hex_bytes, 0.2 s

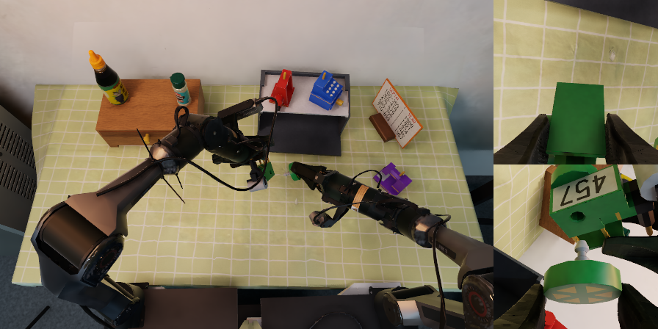R 114 688 290, -78 28 57, -46 -86 -21, 42. L 15 693 325, 46 87 16, 87 -48 8, 30. Camera 861, -1 91 40, 100 1 0

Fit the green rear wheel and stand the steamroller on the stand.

806800802800800800FFF7D18288207E47D57F6FFF
